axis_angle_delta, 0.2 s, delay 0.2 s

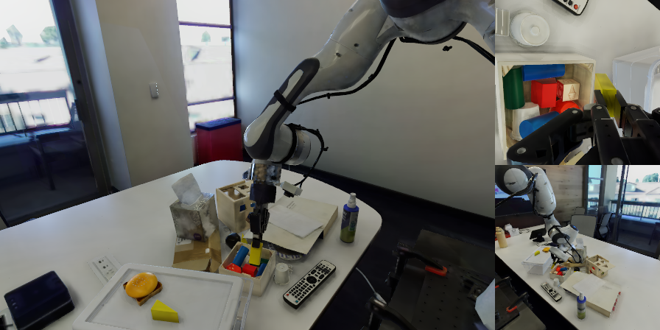R 535 39 148, -18 44 -88, -31 82 48, 13. Camera 149 530 629, 60 -71 -37, -77 -63 -3

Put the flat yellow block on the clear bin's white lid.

position: -0.4 7.8 7.3; rotation: 0.93 0.35 0.12 14.3; gripper: 0.0
